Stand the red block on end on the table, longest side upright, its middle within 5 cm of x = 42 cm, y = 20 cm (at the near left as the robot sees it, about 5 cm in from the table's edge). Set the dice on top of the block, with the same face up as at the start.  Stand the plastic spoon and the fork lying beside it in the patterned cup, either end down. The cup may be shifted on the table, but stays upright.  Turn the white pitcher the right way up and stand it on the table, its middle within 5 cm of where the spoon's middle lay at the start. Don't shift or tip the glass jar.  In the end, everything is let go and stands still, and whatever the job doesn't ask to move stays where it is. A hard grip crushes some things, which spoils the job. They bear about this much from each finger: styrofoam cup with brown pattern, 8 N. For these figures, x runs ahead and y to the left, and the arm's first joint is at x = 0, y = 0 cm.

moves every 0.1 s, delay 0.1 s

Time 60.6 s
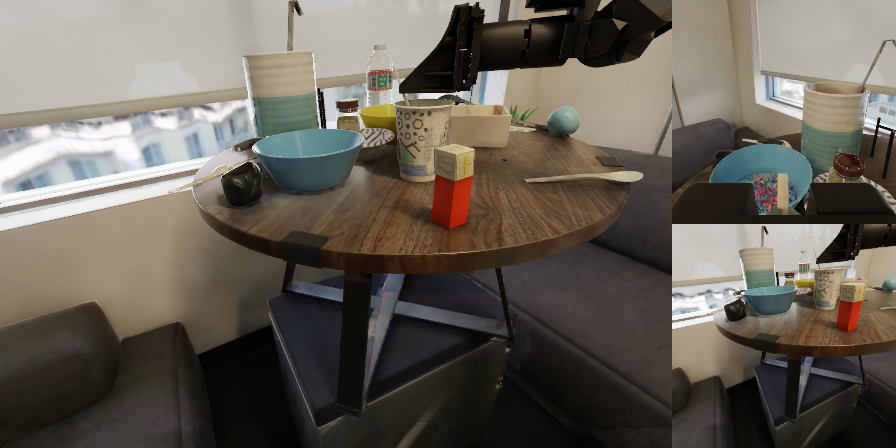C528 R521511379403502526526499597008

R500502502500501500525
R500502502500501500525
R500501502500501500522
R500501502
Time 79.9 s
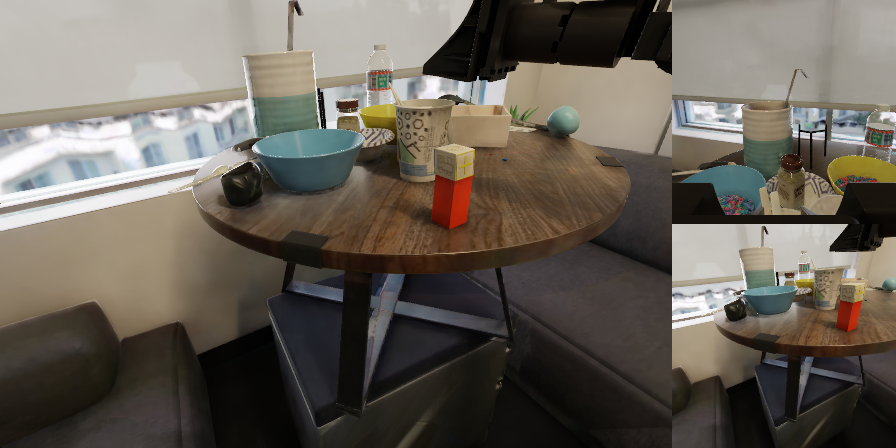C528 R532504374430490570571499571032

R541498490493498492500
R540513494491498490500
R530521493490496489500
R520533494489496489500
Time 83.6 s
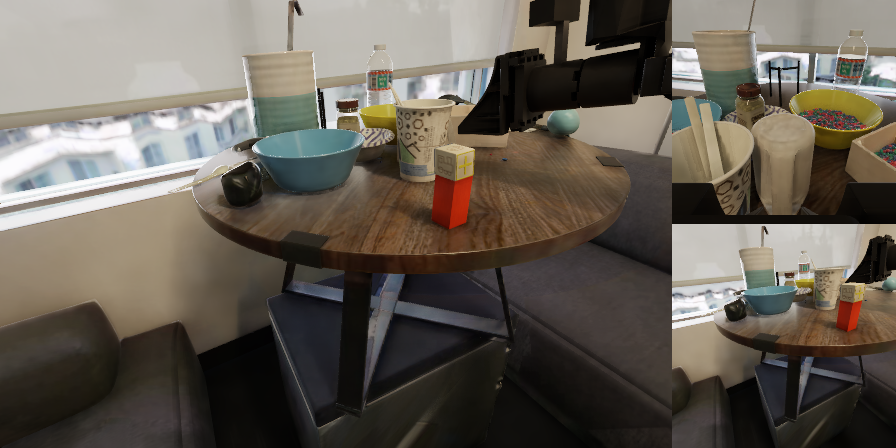C528 R548528383434516573574498567032

R490510509
R493510506
R495511504
R495513503
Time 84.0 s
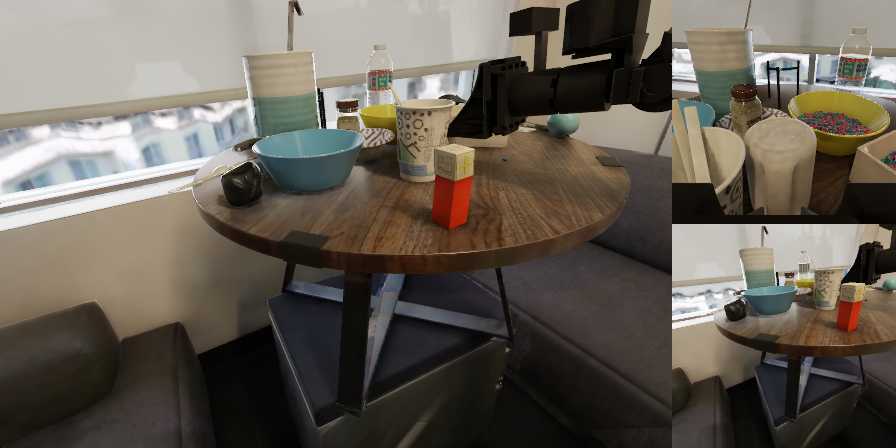C528 R545530387434515573574498567032

R495513502497501498500
R495512502497501499500
R496509501
R499509500
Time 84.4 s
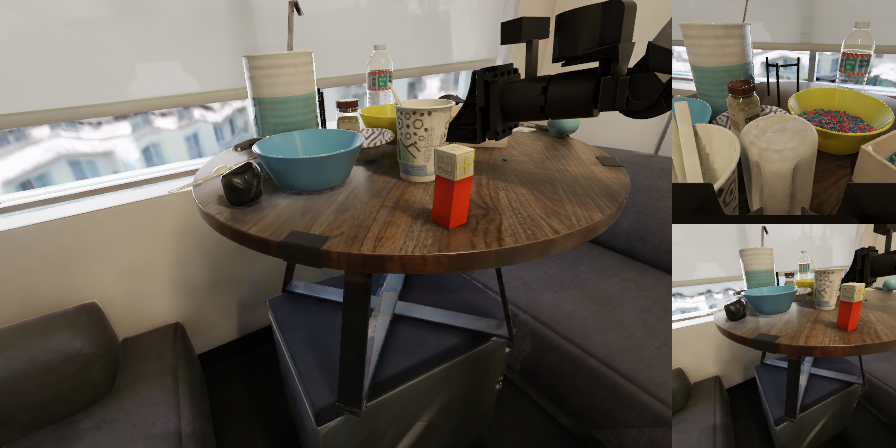C528 R544532389434515573574498567032

R500509498497501498500
R500507498498501499500
R500507498
R500507498498501499500
R500506498
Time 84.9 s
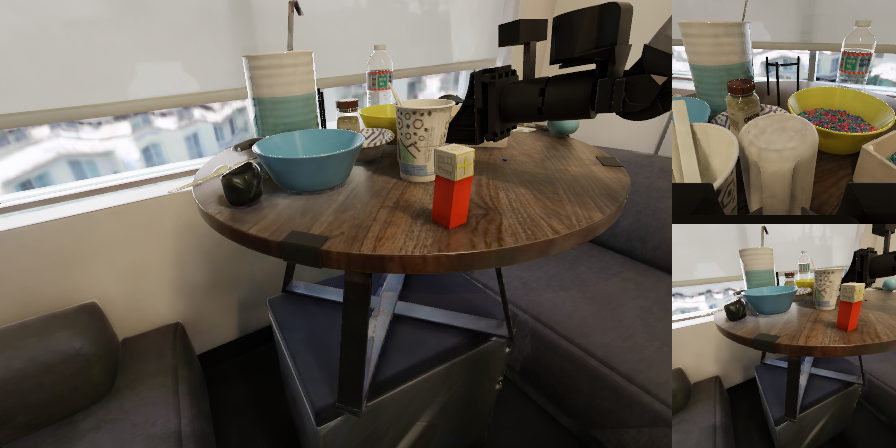C528 R543533389434516573574498567032

R500505498
R499504498
R499502498498501499468
R500499498498501499468
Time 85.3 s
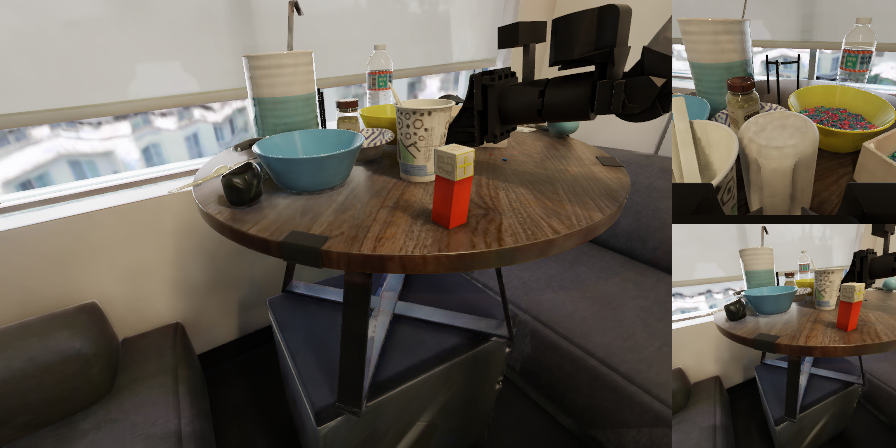C528 R543534389434516573574498567025

R501498499499501499482
R501499500499501499485
R501498500499501499485
R501499499499501499485
R501498500
R502499500
R501499499
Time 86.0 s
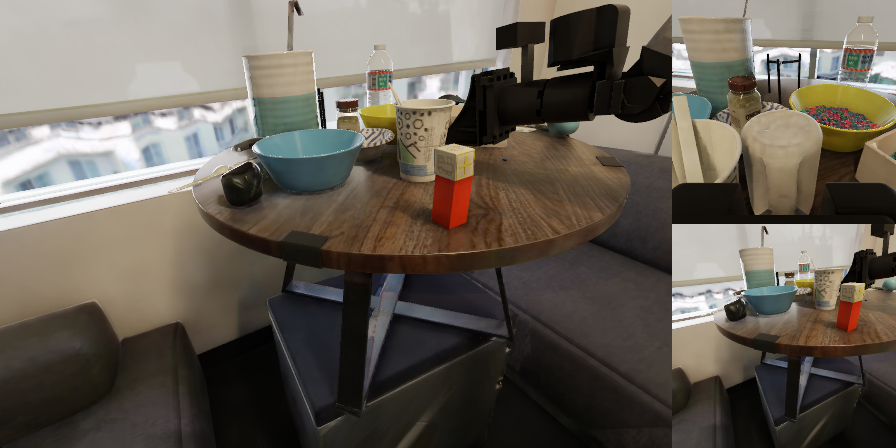C528 R543534389434517573574498567015

R502499499
R502499499
R502499499
R502499499
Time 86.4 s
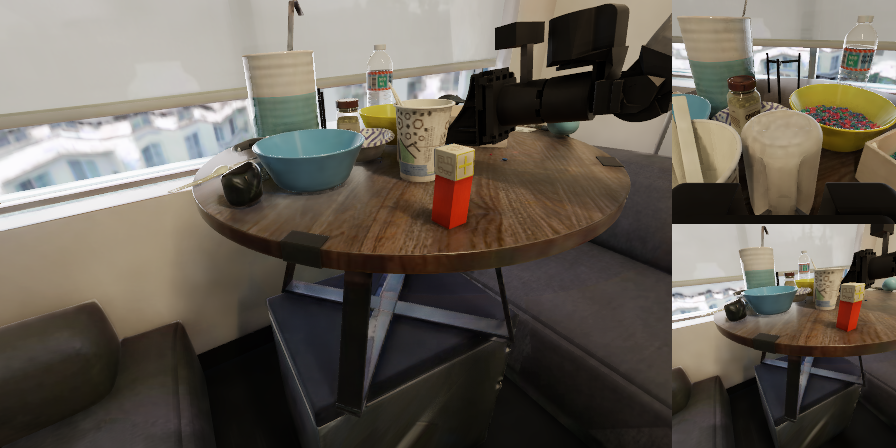C528 R543534389434517573574498567015

hold
hold
hold
hold
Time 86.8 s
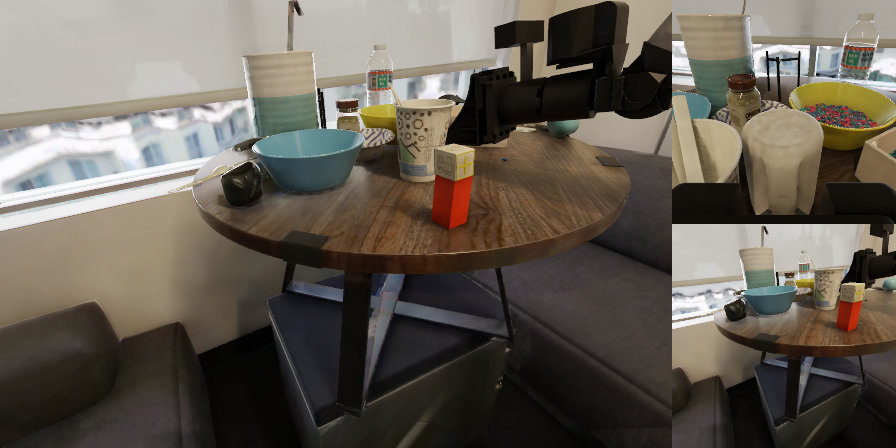C528 R543534389434518573574498567015

hold
R500484501502500502490
R499470502504500504490
R502461502504499503490
R504453503505497504490
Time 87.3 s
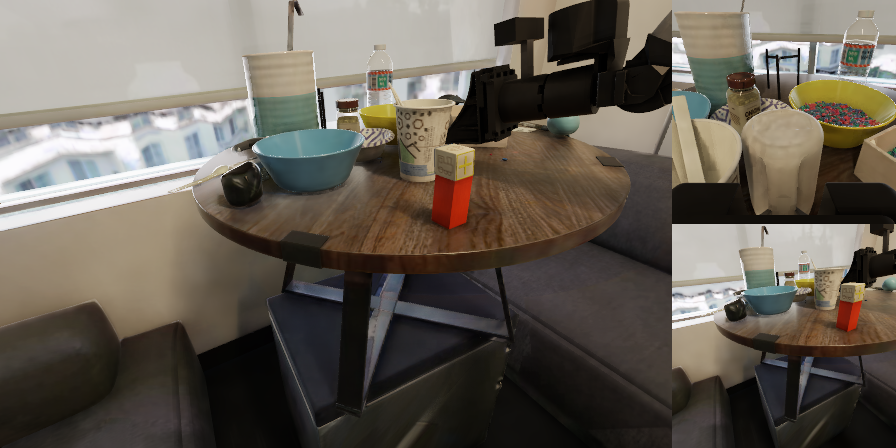C528 R544533388435521573574498567015

R510445504505493503490
R514442503504489501490
R525445503502485498490
R530449501500481494490
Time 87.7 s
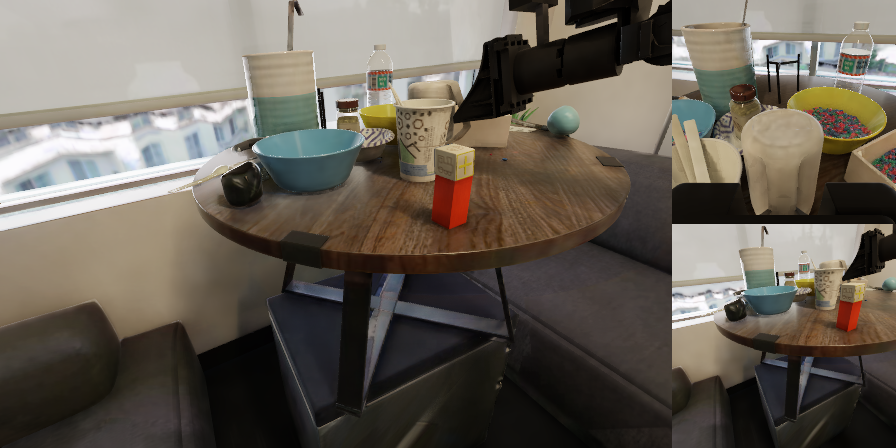C528 R548524387434525570573499569015

R529452498499477492490
R527454495499474491490
R515463492501477494490
R513473489500476493490
